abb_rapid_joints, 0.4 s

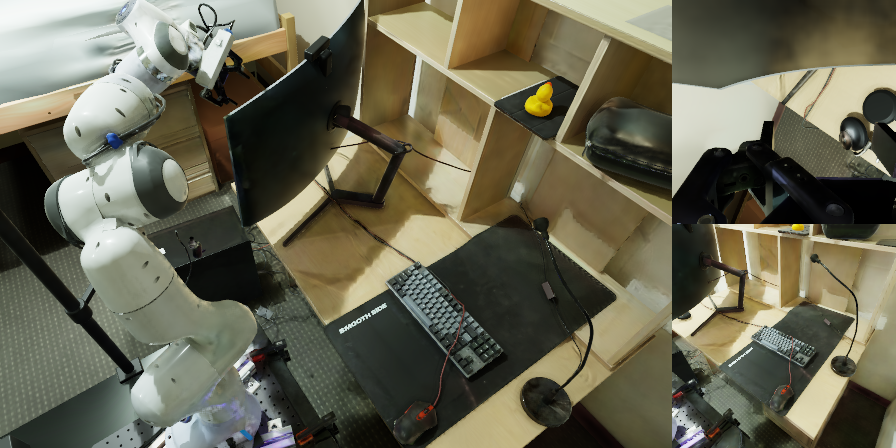R joints -70 -21 128 -86 -20 119 -42, 400 595 485, 64 1 -77, -73 -31 -61, 74. Camera 13 -425 1139, 37 54 -75, 82 -57 0
MoveAbsJ [-70.5,-20.8,127.6,-86.4,-20.0,118.8,-41.5], vmax, fine, tool0;
g_MoveTo 74.0;

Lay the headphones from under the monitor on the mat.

MoveAbsJ [-74.7,-32.5,130.8,-93.0,-21.0,136.3,-56.1], vmax, fine, tool0;
g_MoveTo 62.8;
